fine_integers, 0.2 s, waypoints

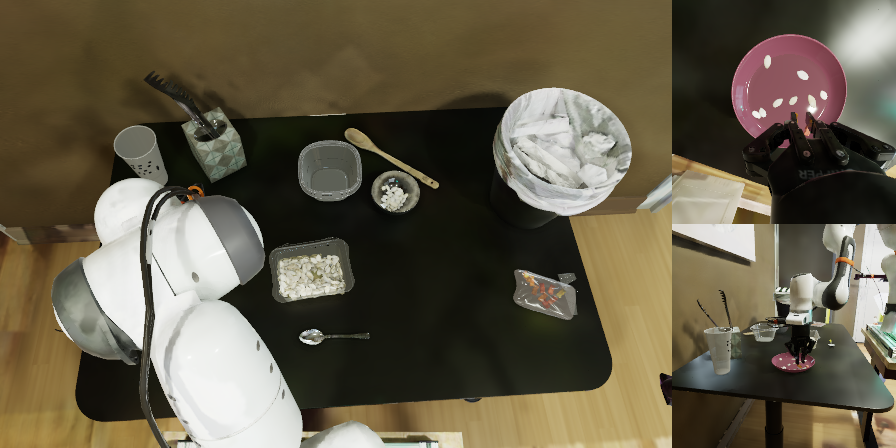R 441 308 27, -1 -1 -100, -80 -60 1, 24. Camera 33 -48 1137, 45 0 -89, 1 -100 0
44121,30761,2724,27941,-14039,-21,2365

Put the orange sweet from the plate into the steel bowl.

44870,31005,1714,28136,-13846,-13,2335
